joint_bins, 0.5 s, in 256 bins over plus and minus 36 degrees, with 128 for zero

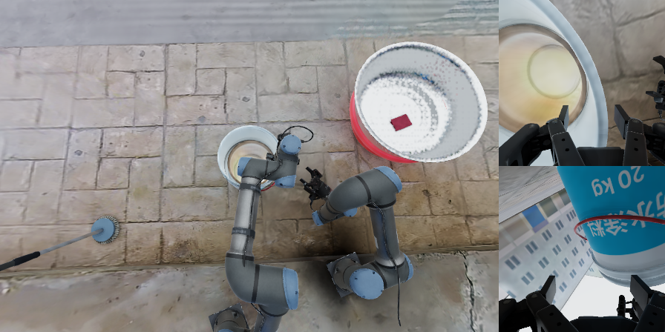R joints -92 -150 -130 -62 -120 34, 549 -328 172, 84 47 27, -54 73 42, 88. L joints -120 -135 -54 -81 93 4, 619 -189 341, 2 4 -100, -57 -82 -4, 58. Camera 399 51 1555, 21 -8 -97, -37 -93 0

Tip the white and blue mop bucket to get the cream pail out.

128 128 128 128 128 128 255 128 128 128 128 127 128 0
